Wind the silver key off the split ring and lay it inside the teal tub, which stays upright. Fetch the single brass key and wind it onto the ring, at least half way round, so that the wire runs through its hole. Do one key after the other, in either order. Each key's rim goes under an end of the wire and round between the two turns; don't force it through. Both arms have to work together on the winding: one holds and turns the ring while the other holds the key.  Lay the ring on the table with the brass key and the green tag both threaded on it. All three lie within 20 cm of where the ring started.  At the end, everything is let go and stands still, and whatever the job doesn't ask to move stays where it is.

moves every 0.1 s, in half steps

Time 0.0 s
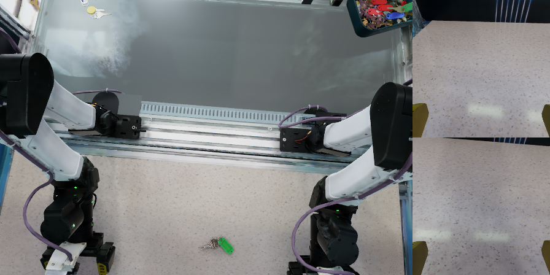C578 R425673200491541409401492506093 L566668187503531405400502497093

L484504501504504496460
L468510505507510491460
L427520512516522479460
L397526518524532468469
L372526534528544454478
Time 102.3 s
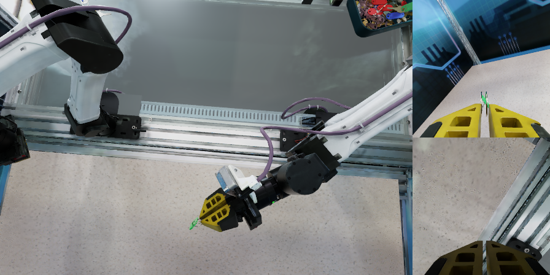C578 R391659276490599490465505593000 L497629236410500457461541582005

R505504690526586468500 L503512490602484548495
R528506670510604473500 L503512490602484550495
R541506657502612476500 L503512490600484552495
R551506656499616482500 L505512488600484552495
R549508659495616486500 L505512488599484554495
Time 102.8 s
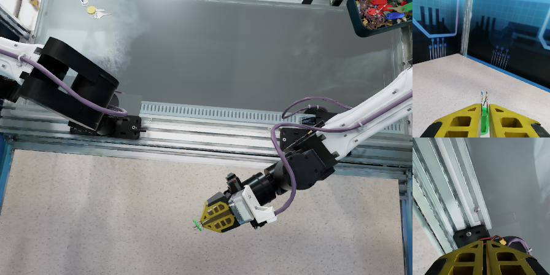C578 R392658315495600503545500589000 L498629235413500450452478585005

R507516684500594500500 L505512490597486555495
R456524710507572511500 L505512492597486557495
R416542735518546521500 L505512492595486559495
R403554748526534526500 L505512492595486559495
R410564736530524528500 L505512492593484559495
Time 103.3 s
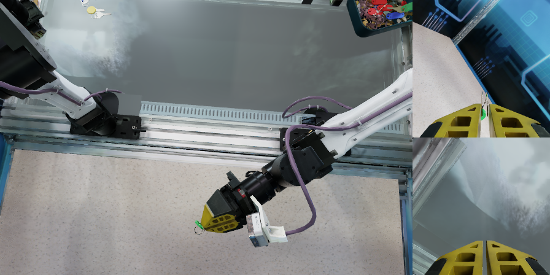C578 R386664353493599509580500560000 L498629234416500445462428558005

R417568721530518528500 L507512491593484561495
R435560668526512522500 L507512491587486557495
R450550624520506519500 L507512491581486556495
R467530567511502513500 L506512494564488545495
R479518534505500508500 L504512496551490534495
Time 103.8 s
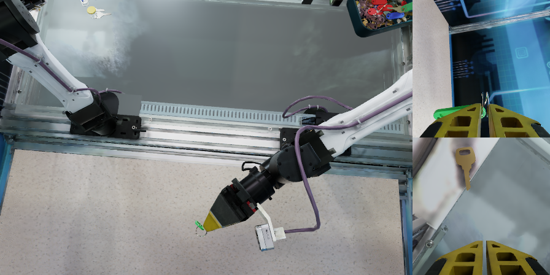C578 R376673385484595528585499552000 L499629233421500439492401511005

R487516513 L504512496534492521495
R492518505 L504512496521494510495
R494522500494500502500 L502512498512494505495
R494522498492500503500 L500512500508496501495
R496520498492500503500 L500512500506496500495
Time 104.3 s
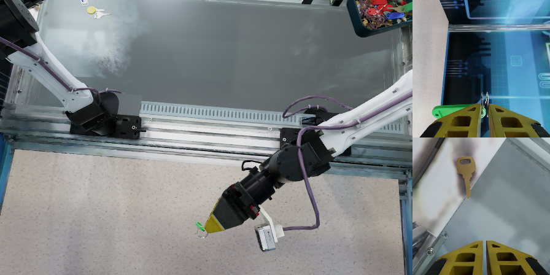C578 R374674386483594528585500552000 L499629232422500438499400501005

R498514496494500502500 L500512500506496498495
R498506498 L500512500
L500512498
L500508498
L500504500
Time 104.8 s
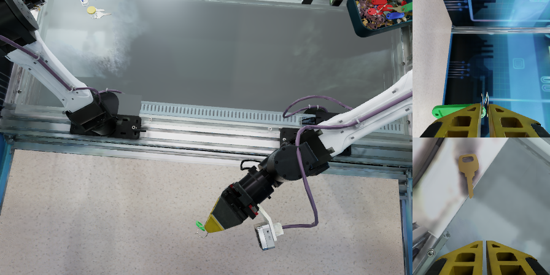C578 R374675386481595526585502553000 L499630232423502436498400499005

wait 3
L500496500
L500496500
L500496500
L500496500
L500496500
L500496500
L500496500
L500496500
L500496500
L500496500
L500496500
L500496500
R492506507500498498500 L500496500
R485512513500496498500 L500496500
R468520525500492498500 L500496500
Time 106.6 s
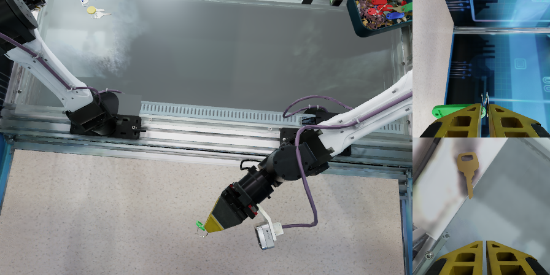C578 R374677387482595525585502553000 L499631232423503436497400498005

R457518534502488500500
R455512536504488502500 L500496500
R464502521504488502500
R465502515502488502500
R467502513502488502500
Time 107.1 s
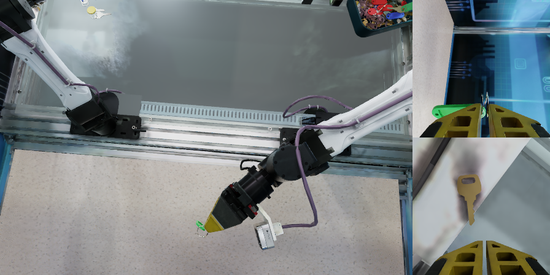C578 R369681392482595525584502554000 L499631232423503436497400498005

R467506513502488502500 L500496500
R469508509502490500500
R471506508502490500500
R471500508502490502500
R475500510502492502500
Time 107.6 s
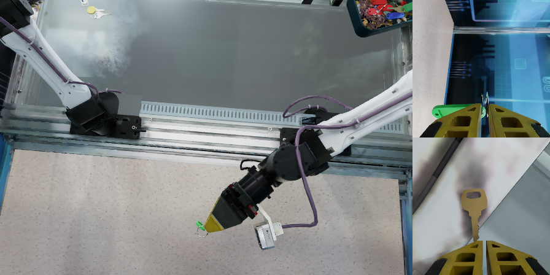C578 R367684394482595524583502556000 L499631232423503436497400498005

R475502510502492502500
R477502508502492502500
R478500504502492502500
R480496500502492502500
R480494500502492502500
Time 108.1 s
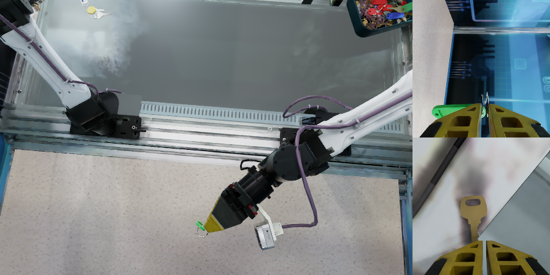C578 R366685396482595524583502556000 L499631232423503436497400498005

R482494499502492502500
R482494499502492502500
R484496499502494502500
R490498499
hold
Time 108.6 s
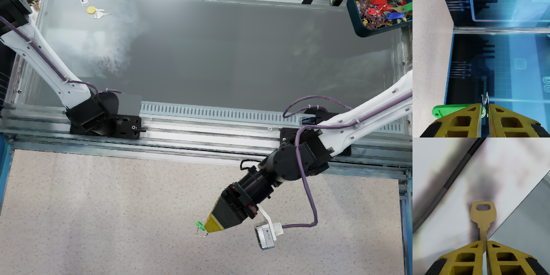C578 R363684396480595524581502559000 L499631232423503436497400498005

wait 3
R500502502
R498504502
R498510502
R496512504
R494514504
R494516504
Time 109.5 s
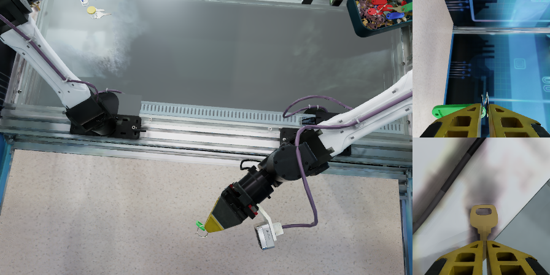C578 R363686396480595524581502559000 L499631232423503436498400498005

R494514502
R496512500
R496512500
R500514498
R502518494
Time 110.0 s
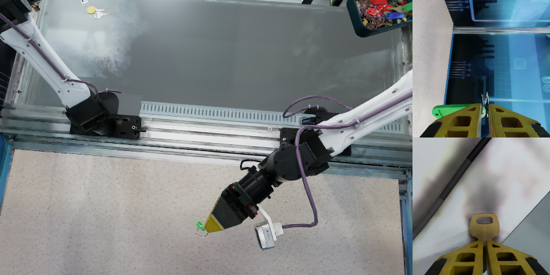C578 R362688397479594525581502559000 L499631232423503436498400498005

R503520492
R505524490
R507528485496502496500
R509532483494502496500
R511536481494502494500
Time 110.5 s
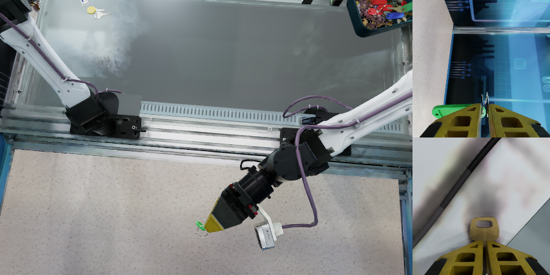C578 R361688399478594528580502559000 L499631232423503436498400498005

R512538479492502495500
R514538477492502495500
R516538475489502493500
R516538473489502493500
R516538473489502493500
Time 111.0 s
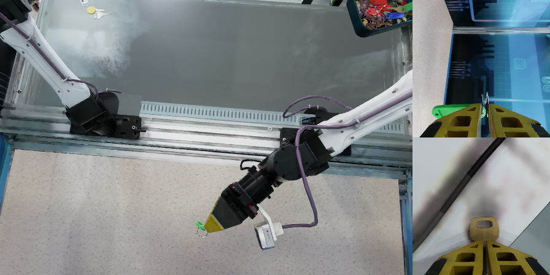C578 R360688400477593529580502559000 L499631232423503436498400498005

R516538473489502493500
R500500500500500500500
R500500500
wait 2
R502506498
R502512498
R502514498
R500516498
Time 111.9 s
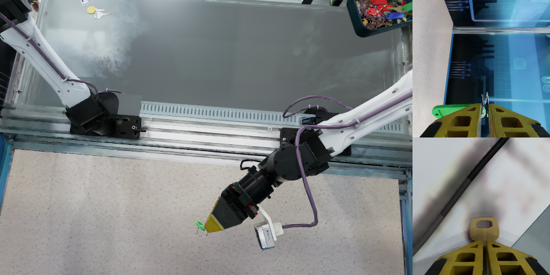C578 R360688400476592530580501559000 L499631232423503436498400498005

R506518494
R509520489
R521522480
R530524472494500494500
R547528454489500491500
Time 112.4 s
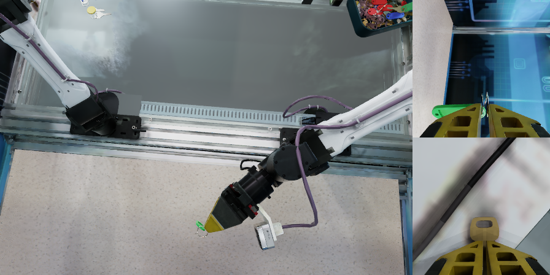C578 R359688401474591533580501560000 L499631232423503436498400498005

R561528439483500485500
R580528421476500480500
R597530408470502474500
R610532399465502469500
R618534390461502463500
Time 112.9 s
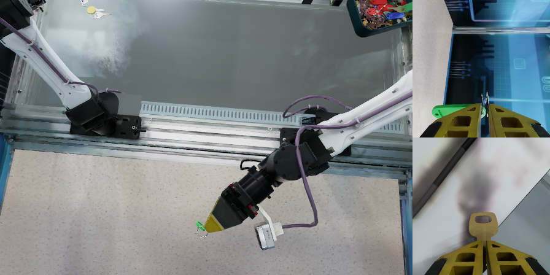C578 R365688396476592531580500561000 L499631232423503436498400498005

R619536386457502459500
R603536402461502463500
R603534402461504463500
R597532404463504463500
R604532399461504461500
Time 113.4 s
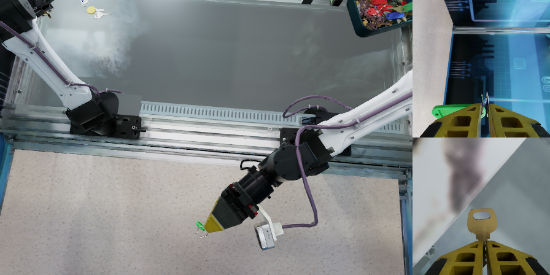C578 R373688389483596523579499561000 L499631232423503436498400498005

R602532400461504461500
R601532402461504461500
R595532406463504463500
R591532409463502465500
R589532411463502465500
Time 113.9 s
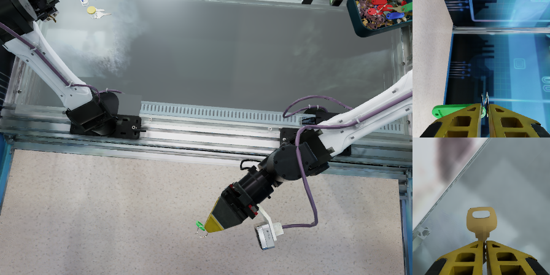C578 R377688385489598519579497561000 L499631232423503436498400498005

R589532409463504465500
R589532409463504465500
R587532409463504465500
R587530411463504467500
R583528413463504469500
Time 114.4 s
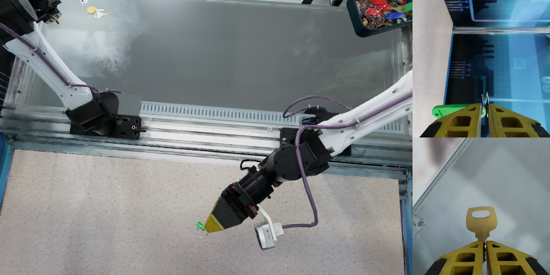C578 R380688384492598516579496561000 L499631232423503436498400498005

R580528415465504469500
R576528418468502470500
R572526420468502470500
R570526422468502472500
R570524422470502472500
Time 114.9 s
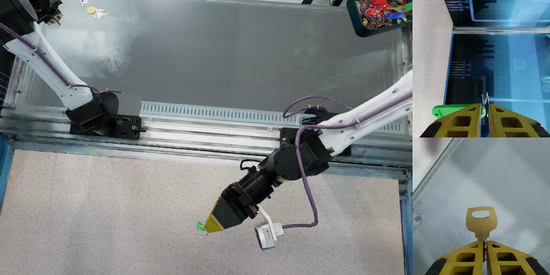C578 R381688383494599515579496561000 L499631232423503436498400498005

R500500500500500500500
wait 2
R508502497
R508502497
R508502497
R508502497
R508502497
R508502497
R506502498
R506502498
R506502498
R504502498
R506492496498500496500
R506484494
R513470485487496487515
R518456476478492480515
R520464478476490476517
R524480474476490474506
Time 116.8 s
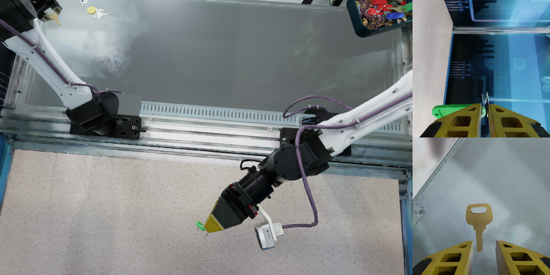C578 R381684384497599510578496562016 L499631232423503436498400498005

R524500470480492477500
R518508474485494483500
R513498481491496489500
R507490489495496492500
R507486491498496494500
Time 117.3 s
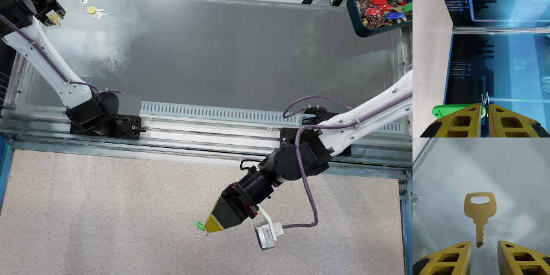C578 R383686381504600502577496564019 L499631232423503436498400498005

R506486494498496494500
R506486494498496494500
R506486494498498494500
R506488494500498494500
R504492494
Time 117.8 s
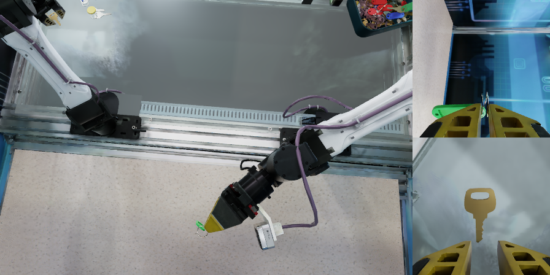C578 R384685380506600501576495565019 L499631232423503436498400498005

R504494496
R502494500
R500494502
R498496504
R498496504
R498496504
R498496502
R498496502
R498496502
R498496502
R498496502
R498496502
R498496502
R498496502
R498496502
R498498502
R498496502
R496500504
R496502504
R492506507
R489510507
R489510507
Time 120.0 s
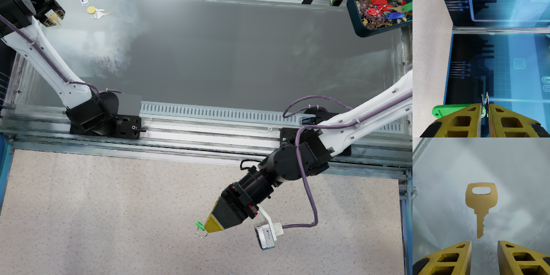C578 R384685380507600500575494566019 L499631232423503436498400499005

R487516509
R487522511
R489522511
R487528511
R487532509
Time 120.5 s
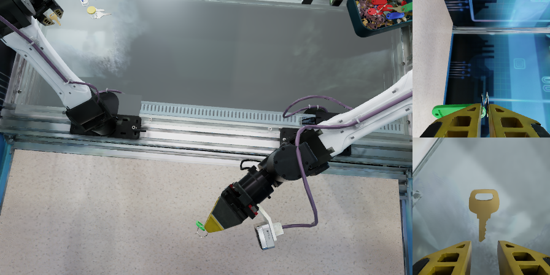C578 R382685381506600502575494566019 L499631232423503436498400499005

R487534509
R489540509
R489544509
R491542507
R489542507
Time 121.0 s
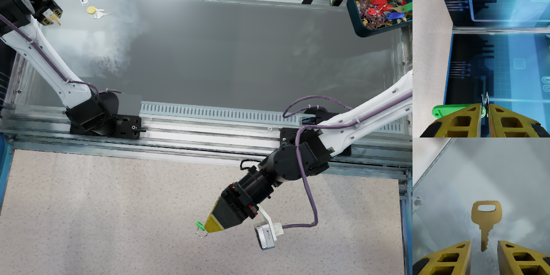C578 R381686382506600502575494566019 L499631232423503436498400499005

R487542507
R489540507
R490540505
R490538505
R492536505
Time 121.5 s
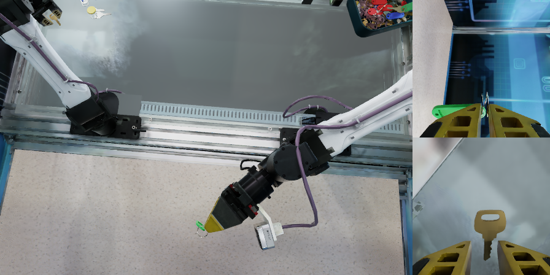C578 R380688382506600503575494566019 L499631232423503436498400499005

R494536502
R496534502
R496534502
R498530500
R500500500500500500500
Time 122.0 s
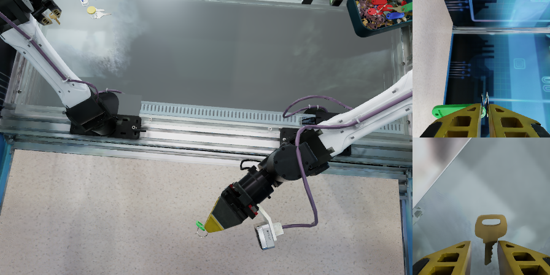C578 R379688383506600503575493566019 L499631232423503436498400499005

R500500500
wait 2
R502498500
R504496500
R508496495500502500500
R513494491498504500500
R515494491498506500500
R517496489496508500500
R519498484496508500500
R519504484496506500500
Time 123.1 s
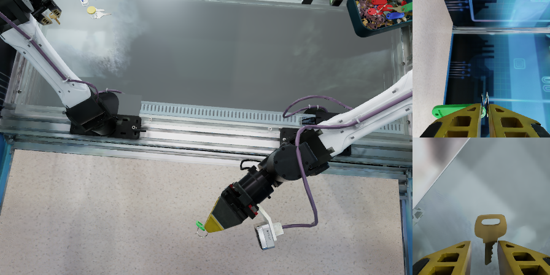C578 R379688384506600503576493564019 L499631232423503436498400499005

R519510484496506500500
R500500500500500500500
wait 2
R504498502
R506496500
R508494497
R511492493
R515490491
R515490489
R519492486
R525494484
R525494484
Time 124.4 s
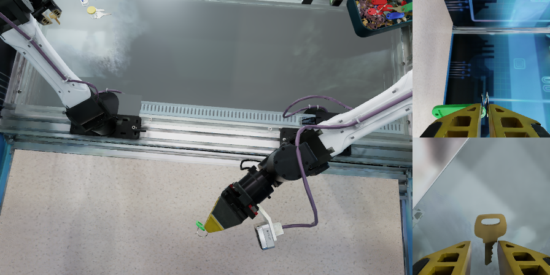C578 R379688384505600504576493564019 L499631232423503436498400499005

R525496484
R521498484
R519498484
R519498484
R519498484
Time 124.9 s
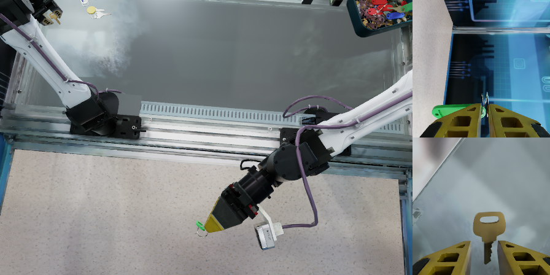C578 R380688383505600505577493564019 L499631232423503436498400499005

R519498484
R519498484
R519498486
R513498489
R509498491
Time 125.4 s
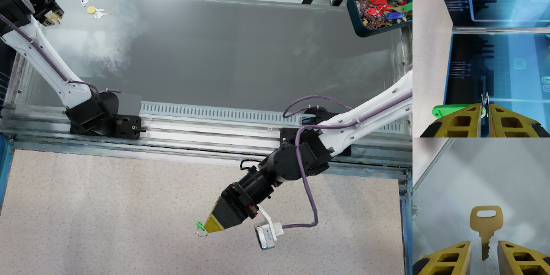C578 R381688383505600505577493564019 L499631232423503436498400499005

R509498491
R509498491
R507498491
R506498494
R504498494
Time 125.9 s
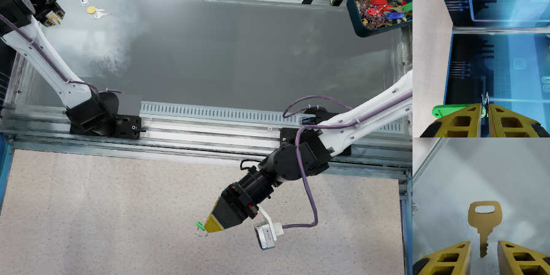C578 R382688382505600504577493564019 L499631232423503436498400499005

R504498496
R504498494498500498481
R506498494498500498481
R504498498500500500493
R502498500500500500495
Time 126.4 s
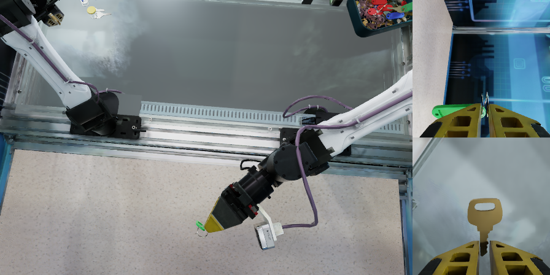C578 R382688381506600503576494564005 L499631232423503436498400499005

R500498500500500500495
R498498502502500500495
hold
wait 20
R505478490
R512456477
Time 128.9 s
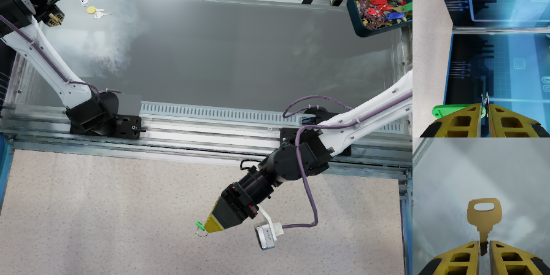C578 R383687381506600504576493564005 L499631232423503436498400499005

R531410433
R546374396
R555368331494496500495
R551378287488490501495
R550422245480478500495
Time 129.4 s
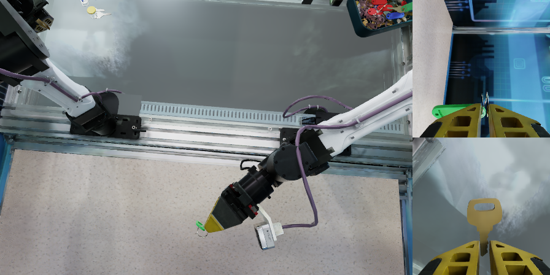C578 R390665361502599511575491566005 L499631232423503436498400499005

R551454231476472498495
R534488245473446494495
R516502266475422492495
R498510298479402488495
R492510320485392485495
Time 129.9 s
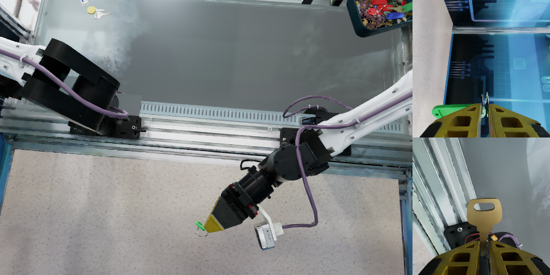C578 R393658309498600505525496597005 L499631232423503436498400499005

R507506337489388487495
R524504346493388489495
R546508350492388495495
R558510351486388501495
R570512344473392512495
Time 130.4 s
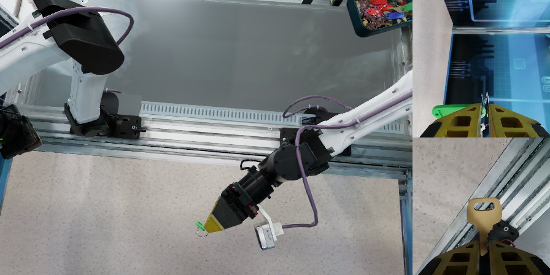C578 R399659278496600500440498580005 L499631232423503436498400499005

R571510330457394519495
R588502318439398519495
R603492309427400516495
R636478315416402509495
R664466320410402503495
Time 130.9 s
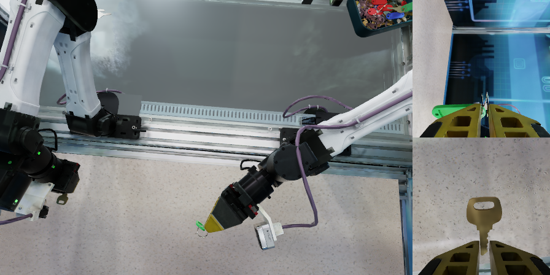C578 R421662249498593464401504514005 L499631232423503436498400499005

R690444339402406498495
R705426351393410490495
R709392383384420481495
R711364407377428472495
R692324445372442460495
